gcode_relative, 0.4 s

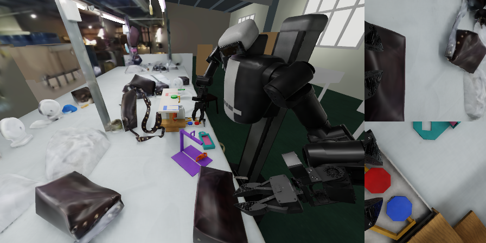R 173 -337 41, 24 21 -95, 68 -73 1, 48. L 264 444 209, 75 -33 -57, -38 -92 3, 27. Camera 482 658 662, -15 -84 -52, -98 18 -1

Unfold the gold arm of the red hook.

T1 G91 G1 X0.7 Y1.0 Z-13.1 A0.0 B0.0 C0.0 S49.1
T2 G91 G1 X0.0 Y0.0 Z0.0 A0.0 B0.0 C0.0 S26.0
